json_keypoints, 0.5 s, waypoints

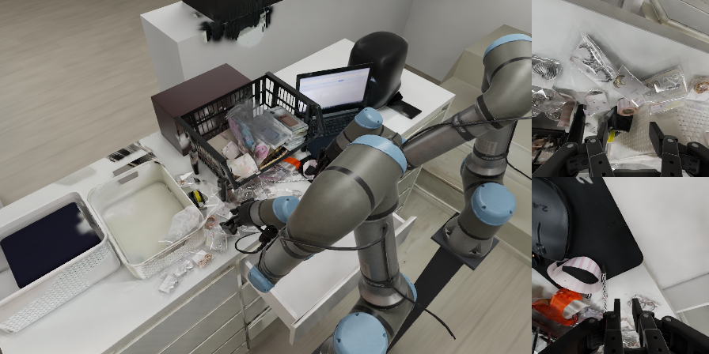R 497 -77 515, 28 35 -89, -84 53 -6, 19. L 546 290 523, 67 24 -70, -33 94 0, 58. Camera -67 642 1538, 50 -42 -76, -65 -76 0
{"right": {"points": [462.6, -118.8, 622.7, 512.8, -87.3, 516.6, 480.3, -66.6, 514.4]}, "left": {"points": [465.8, 261.0, 607.5, 533.3, 326.5, 523.5, 559.3, 253.3, 523.2]}}

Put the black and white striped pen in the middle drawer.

{"right": {"points": [504.2, -129.7, 619.6, 554.0, -93.9, 514.7, 523.1, -71.4, 514.7]}, "left": {"points": [465.7, 261.1, 607.6, 533.3, 326.5, 523.5, 559.2, 253.3, 523.2]}}
